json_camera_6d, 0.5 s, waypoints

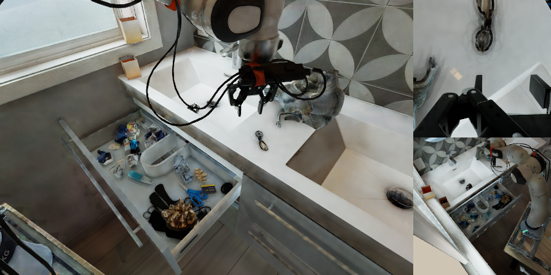R 129 -77 609, 5 73 68, -99 12 -5, 56. Camera 434, -5 -73 -69
{"arm": {"position": [0.129, -0.077, 0.609], "rotation": [0.118, 0.673, -0.730, -0.992, 0.118, -0.051], "gripper": 0.056}}

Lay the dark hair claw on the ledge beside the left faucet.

{"arm": {"position": [0.002, -0.159, 0.734], "rotation": [0.255, 0.639, -0.725, -0.967, 0.179, -0.182], "gripper": 0.083}}
